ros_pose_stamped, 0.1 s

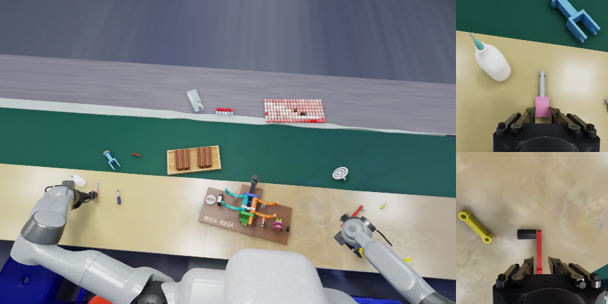R 347 -511 72, 32 -35 -88, 73 68 -1, 26. L 394 718 13, 37 7 -93, 18 -98 -1, 23. Camera 69 37 1256, 44 2 -90, 8 -100 1
right_pose: {position: {x: 0.3471, y: -0.5114, z: 0.0725}, orientation: {x: 0.385, y: 0.890, z: -0.100, w: 0.223}}
right_gripper: {position: 0.0264}
left_pose: {position: {x: 0.3938, y: 0.7179, z: 0.0134}, orientation: {x: -0.978, y: -0.087, z: -0.189, w: 0.020}}
left_gripper: {position: 0.0232}

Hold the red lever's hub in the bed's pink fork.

right_pose: {position: {x: 0.3501, y: -0.5154, z: 0.0649}, orientation: {x: 0.384, y: 0.889, z: -0.099, w: 0.229}}
right_gripper: {position: 0.0204}
left_pose: {position: {x: 0.3936, y: 0.7182, z: 0.0131}, orientation: {x: -0.978, y: -0.088, z: -0.190, w: 0.020}}
left_gripper: {position: 0.0000}
